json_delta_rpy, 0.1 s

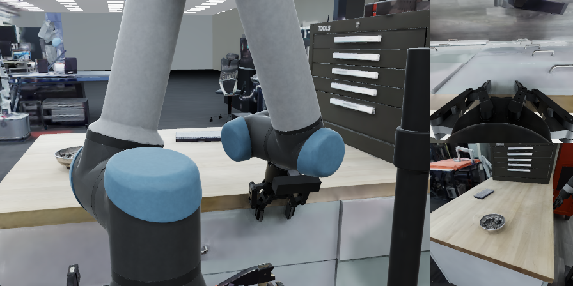R 379 -249 -47, 39 4 -92, -12 99 0, 60. Camera -511 -26 321, 97 -10 -22, -10 -100 0

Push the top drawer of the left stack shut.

{"arm": {"position": {"x": 1.5, "y": -0.9, "z": 0.1}, "grip": 0.71}}
